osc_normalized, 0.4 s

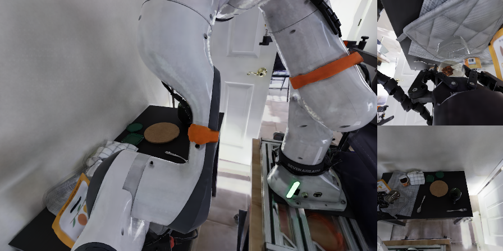R 433 200 84, 32 -73 -61, 91 41 -1, 76. Camera 182 498 547, 27 -80 -54, -95 -30 -3

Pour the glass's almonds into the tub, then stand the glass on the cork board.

[-0.002, 0.005, -0.001, -0.078, -0.041, 0.002, 0.14]
